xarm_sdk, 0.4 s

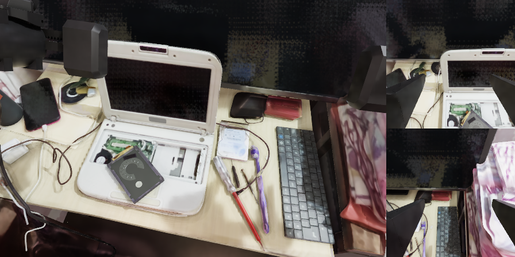R 353 -229 283, 77 1 -64, 2 -100 0, 86. L 353 234 271, 75 1 -66, 0 -100 -2, 86. Camera 103 -4 500, 52 10 -85, 18 -98 0
right.set_servo_cartesian([352.9, -228.9, 283.0, 179.8, -50.5, 1.2])
right.set_gripper_position(850)
left.set_servo_cartesian([353.5, 234.2, 270.5, -178.2, -48.8, -1.4])
left.set_gripper_position(850)

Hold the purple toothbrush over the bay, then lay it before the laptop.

right.set_servo_cartesian([340.0, -216.2, 257.2, 179.7, -47.3, 2.5])
right.set_gripper_position(758)
left.set_servo_cartesian([341.7, 242.1, 253.7, -178.5, -41.1, -6.5])
